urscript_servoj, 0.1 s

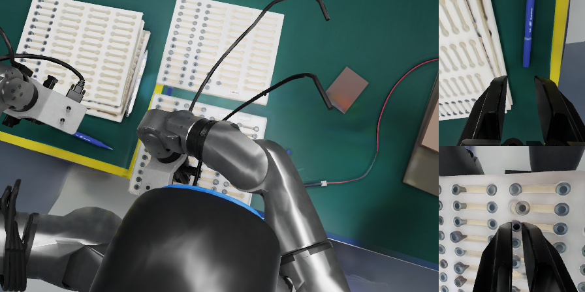R joints -101 18 109 44 31 -17 80, 120 84 13, -37 -29 -89, -7 96 -28, 8. L joints -38 126 -55 -13 -16 -9 -56, 165 338 107, 0 10 -100, -99 11 1, 24. Camera 100 5 688, 16 5 -99, 28 -96 0
servoj([-1.7682, 0.3087, 1.8955, 0.7762, 0.5474, -0.2960, 1.3916]) # right
rq_move(230) # right
servoj([-0.6651, 2.2047, -0.9685, -0.2271, -0.2864, -0.1568, -0.9729]) # left
rq_move(181) # left

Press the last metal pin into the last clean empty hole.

servoj([-1.8165, 0.2491, 1.9532, 0.6546, 0.5844, -0.3027, 1.2490]) # right
rq_move(255) # right
rq_move(182) # left
